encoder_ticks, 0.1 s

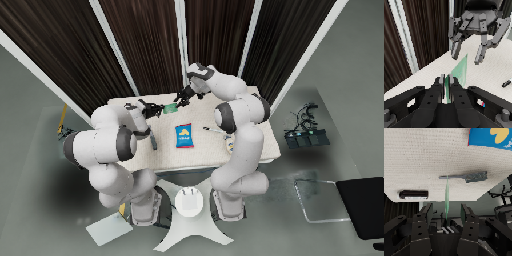R joints -8 25 22 -109 48 116 19, 548 40 209, -24 74 -63, -97 -23 10, 43. L joints 23 -3 -22 -149 -112 133 100, 519 137 218, 61 -67 -43, -74 -67 0, 6. Camera -180 -47 1235, 47 0 -89, -5 -100 -2
1960,2332,2301,810,2595,3370,2263,43,2306,2018,1795,351,774,3557,3190,6

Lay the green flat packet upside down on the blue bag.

1962,2335,2303,807,2599,3376,2259,42,2306,2018,1795,351,774,3557,3190,0
